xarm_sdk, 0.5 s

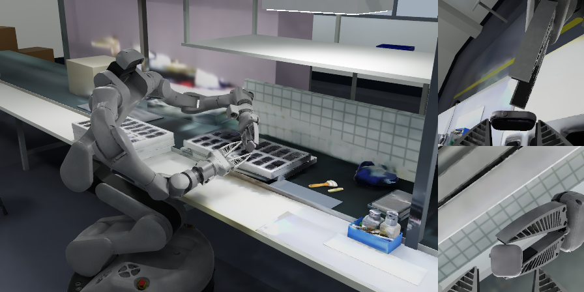R 479 44 165, 47 86 18, -75 29 60, 53. L 498 99 168, 39 -84 -39, -59 9 -80, 42. Camera 974 -1606 810, -32 88 -34, 94 34 0
right.set_servo_cartesian([478.7, 43.6, 165.0, 73.6, 51.6, 138.2])
right.set_gripper_position(372)
left.set_servo_cartesian([498.4, 98.8, 168.4, -115.8, -27.3, -142.5])
left.set_gripper_position(300)

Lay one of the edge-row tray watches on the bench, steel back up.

right.set_servo_cartesian([480.5, 44.5, 164.4, 71.9, 50.8, 135.9])
right.set_gripper_position(379)
left.set_servo_cartesian([501.2, 98.2, 171.6, -114.7, -29.8, -141.7])
left.set_gripper_position(266)
